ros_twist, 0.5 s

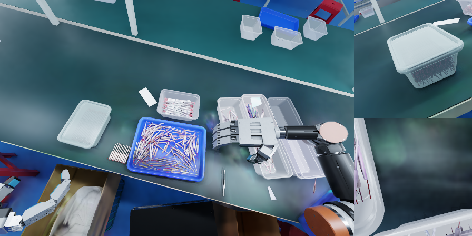R 444 -276 50, -14 -31 -94, -70 -64 31, 110, tips -101 -44 147, -142 -172 142, -115 -191 139, -87 -210 136. L 391 472 107, 94 -1 -35, -1 -100 1, 107, tips -104 45 145, -136 173 142, -106 187 141, -75 199 139. Camera 348 62 631, 41 -12 -90, -9 -99 10

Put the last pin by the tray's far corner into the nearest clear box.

right_twist: {linear: {x: -0.001, y: 0.001, z: 0.013}, angular: {x: 0.00, y: 0.00, z: 0.00}}
right_gripper: {position: 0.110}
right_thumb: {thumb_x: 0.000, thumb_y: 0.000, thumb_z: 0.000}
right_index: {index_x: 0.000, index_y: 0.000, index_z: 0.000}
right_middle: {middle_x: 0.000, middle_y: 0.000, middle_z: 0.000}
right_ring: {ring_x: 0.000, ring_y: 0.000, ring_z: 0.000}
left_twist: {linear: {x: 0.000, y: 0.000, z: 0.000}, angular: {x: 0.00, y: 0.00, z: 0.00}}
left_gripper: {position: 0.109}
left_thumb: {thumb_x: 0.000, thumb_y: 0.000, thumb_z: 0.000}
left_index: {index_x: 0.000, index_y: 0.000, index_z: 0.000}
left_middle: {middle_x: 0.000, middle_y: 0.000, middle_z: 0.000}
left_ring: {ring_x: 0.000, ring_y: 0.000, ring_z: 0.000}
